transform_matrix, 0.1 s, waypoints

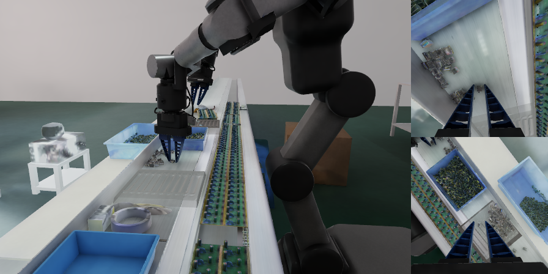R 367 -194 135, 19 26 -95, 82 -58 0, 24. L 391 195 14, 0 0 -100, -94 34 0, 21. Camera 203 1094 311, 9 -97 -24, -100 -10 0
right matrix: 0.547 0.816 0.187 0.367 0.772 -0.578 0.265 -0.194 0.324 -0.001 -0.946 0.135; gripper: 0.024
left matrix: -0.341 -0.940 0.001 0.391 -0.940 0.341 -0.003 0.195 0.003 -0.002 -1.000 0.014; gripper: 0.021

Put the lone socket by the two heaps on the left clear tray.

right matrix: 0.539 0.821 0.186 0.366 0.776 -0.571 0.269 -0.195 0.327 0.000 -0.945 0.135; gripper: 0.025
left matrix: -0.342 -0.940 0.002 0.391 -0.940 0.342 -0.002 0.196 0.001 -0.003 -1.000 0.014; gripper: 0.005
